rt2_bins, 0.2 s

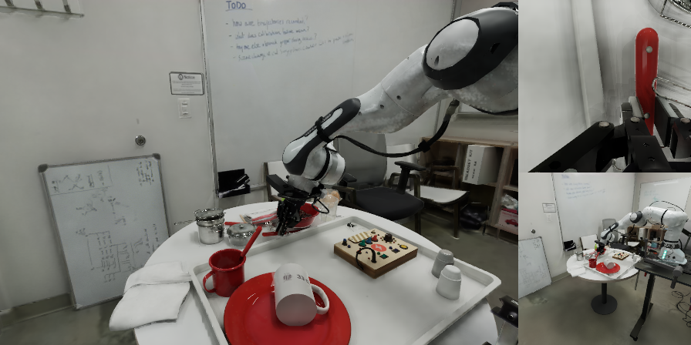R 775 57 33, 15 37 -92, 98 -15 10, 13. Camera 127 485 445, 85 -46 -26, -48 -87 -3

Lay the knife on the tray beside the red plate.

0 128 135 137 138 127 131 255
